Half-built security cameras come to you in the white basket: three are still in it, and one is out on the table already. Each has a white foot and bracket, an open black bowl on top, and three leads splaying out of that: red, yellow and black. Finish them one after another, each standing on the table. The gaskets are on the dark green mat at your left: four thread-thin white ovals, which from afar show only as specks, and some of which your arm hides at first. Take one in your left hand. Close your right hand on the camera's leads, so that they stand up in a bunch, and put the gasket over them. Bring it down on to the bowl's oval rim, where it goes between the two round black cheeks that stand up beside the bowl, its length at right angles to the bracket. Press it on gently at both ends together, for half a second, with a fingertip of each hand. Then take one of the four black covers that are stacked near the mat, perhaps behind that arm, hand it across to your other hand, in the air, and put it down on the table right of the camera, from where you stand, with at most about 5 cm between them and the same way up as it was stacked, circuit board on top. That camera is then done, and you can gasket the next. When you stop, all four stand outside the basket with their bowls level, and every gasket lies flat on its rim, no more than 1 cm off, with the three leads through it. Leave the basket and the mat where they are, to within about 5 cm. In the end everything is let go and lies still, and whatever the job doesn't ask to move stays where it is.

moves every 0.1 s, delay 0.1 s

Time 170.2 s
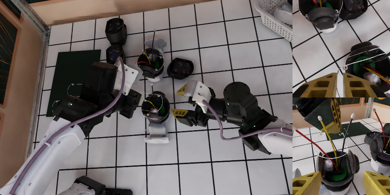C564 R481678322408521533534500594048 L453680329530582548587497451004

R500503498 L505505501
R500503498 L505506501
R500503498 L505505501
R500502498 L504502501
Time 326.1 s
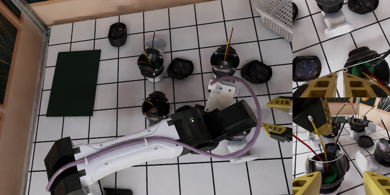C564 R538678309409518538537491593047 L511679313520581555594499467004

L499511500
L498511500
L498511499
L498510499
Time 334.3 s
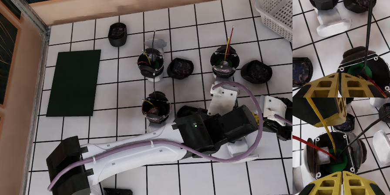C564 R531688309421558520521494598000 L513685312523580555594496467000

R499508496494500502500 L494524495498500508500
R499507496495500502500 L494524495498500508500
R499506496495500502500 L494524495498500508500
R499507496494500502500 L494523495498500507500
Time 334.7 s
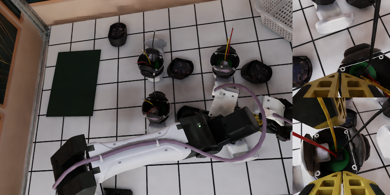C564 R531691309421559518521498598000 L513689312521581555594498467000

R499509496494500502500 L494522495498500507500
R499506496495500502500 L494520495498500507500
R499504496496500502500 L494519496498500506500
R499503496497500502500 L494518496498500506500
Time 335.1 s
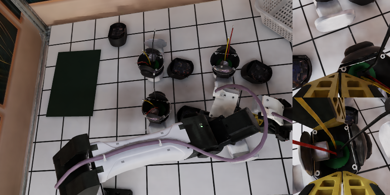C564 R531692309421559516520501598000 L513690312520582554594499467000

R500503496497500502500 L494518495498500506500
R500503496497500502500 L494518495498500506500
R500503496497500502500 L494518495498500506500
R499503496497500501500 L494518496498500506500
R499503496497500501500 L494517496498500506500
R500489496505500501500 L495500496499500501500
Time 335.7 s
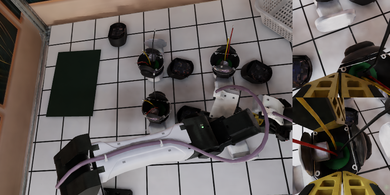C564 R531692309420558516520502598000 L513690312519581555594501467000

R500475497512500500500 L496483496500500495500
R500470497515500500500 L496477496500500494500
R501470496515500500500 L497469496500500492500
R501483497509500500500 L498468497501500492500
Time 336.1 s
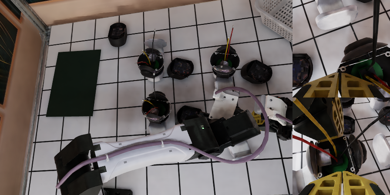C564 R530685309419555521520492598000 L512692312518582555594501467000

R500492497504500500500 L497470498502500493500
R500497498 L497473499502500494500
R500497498 L496476499502500495500
R500497498 L497476500502500495500
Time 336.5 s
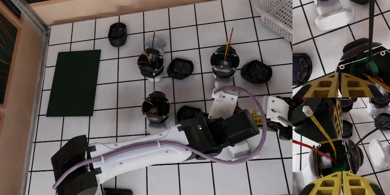C564 R530683309419554523520488597000 L512690311520581554594499467000

R500497498 L497475500502500495500
R500497498 L498477500502500495500
R500498498 L498484500501500497500
L499493500
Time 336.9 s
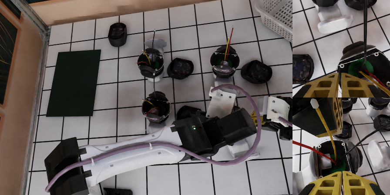C564 R530682308419554524520487597000 L512685311524580556594495467000

R500502499
hold
L502499501
L502499501
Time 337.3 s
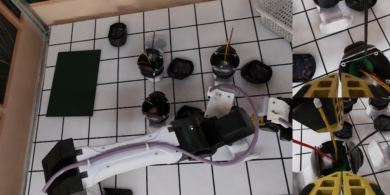C564 R530682308419554524520487597000 L511684311523580555594495467000

L502499501
L502499501
L503499501
L502499501
L502499501
L502500501
hold
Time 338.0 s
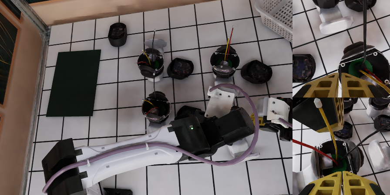C564 R530682308419554524520487597000 L511684311524580556594495467000

hold
hold
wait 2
L498491496
L495480491
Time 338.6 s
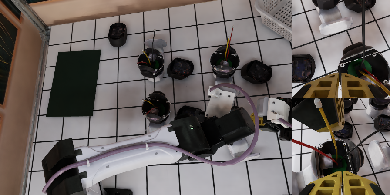C564 R530682308419554524520487597000 L512683311524580556594495467000

L486470498501499500514
L477465506502498500507
L470462513503496500500
L466463522504496499500
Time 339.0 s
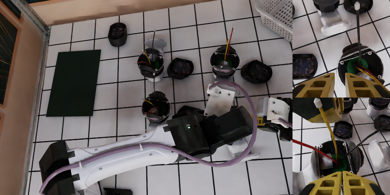C564 R530682308419554524520487597000 L510677310524579556594494467007

L464467529505496500506
L461472531505497501507
L471481521504499502505
L472486520504500502509
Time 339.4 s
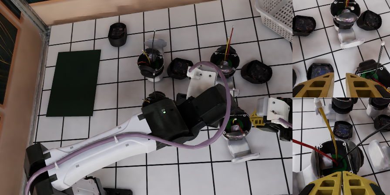C564 R530682308419554524520487597000 L501668319522576560596493473011

L470490522504501502508
L464491529504500501500
L471493522504500500500
L475495522505501499508
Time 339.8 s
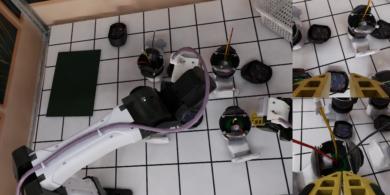C564 R530682308419554524520487597000 L491664327519575563597496476019

L477496524505502499508
L472497530505501498505
L478495525505500498500
L480494524506501497508
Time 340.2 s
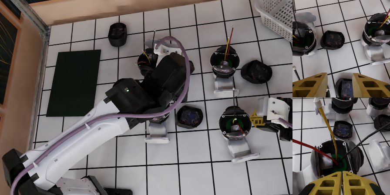C564 R530682308419554524520487597000 L482664335516575565598497479026

L480494526507502497508
L474495531507501497505
L479494525507501497500
R504495498 L481493524507502497508
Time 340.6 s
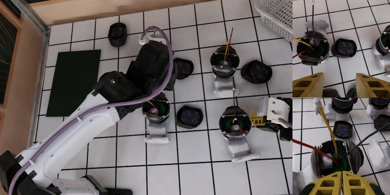C564 R530682308419554524520487597000 L474665344514573567598497482034

R508490497 L480493526508503497508
R512485497 L474493532508501497505
R510482499 L479493525508501498500
R502469504503497502514 L482492524508502498508
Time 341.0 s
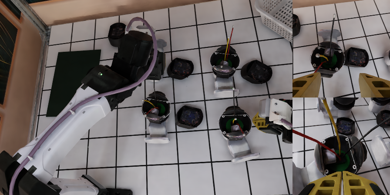C564 R533683307420556523521489597000 L465664352513571570599497485042

R494459505503494503512 L481494527508503498508
R491450508502492505509 L475496532508501498500
R492462505501493505500 L480498527507501499500
R484466503498491506517 L483502527506502500508
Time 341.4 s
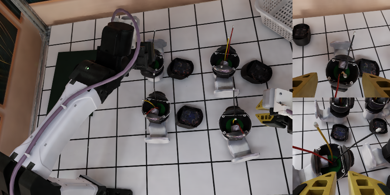C564 R533673310420555523518486597012 L457662359512567574599497487049

R478466504497490506517 L483505529505503500508
R472457510498488507510 L476505535506501500505
R479463508499491507500 L480501530506501499500
R476470509497491507519 L483500530508502499509
